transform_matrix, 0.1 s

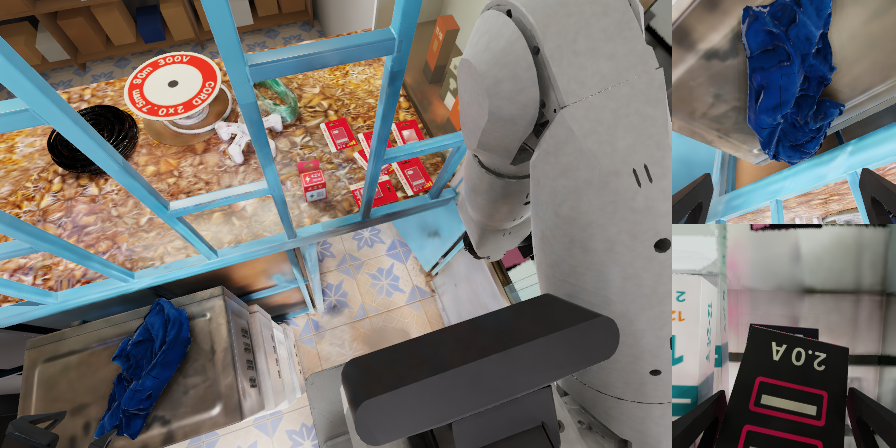R 308 -468 58, -1 -94 -35, 100 -1 0, 74. L 209 513 103, 40 -14 -91, 59 80 13, 89. Camera 166 89 722, 40 -13 -91, -30 -95 0
right matrix: -0.002 1.000 -0.007 0.308 0.350 -0.006 -0.937 -0.468 -0.937 -0.004 -0.350 0.058; gripper: 0.074
left matrix: -0.702 0.589 0.399 0.209 0.587 0.797 -0.144 0.513 -0.403 0.133 -0.906 0.103; gripper: 0.089

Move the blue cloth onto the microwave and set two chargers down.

right matrix: -0.005 1.000 0.001 0.308 0.350 0.002 -0.937 -0.469 -0.937 -0.004 -0.350 0.056; gripper: 0.069
left matrix: -0.703 0.589 0.399 0.209 0.587 0.797 -0.142 0.513 -0.402 0.134 -0.906 0.103; gripper: 0.090
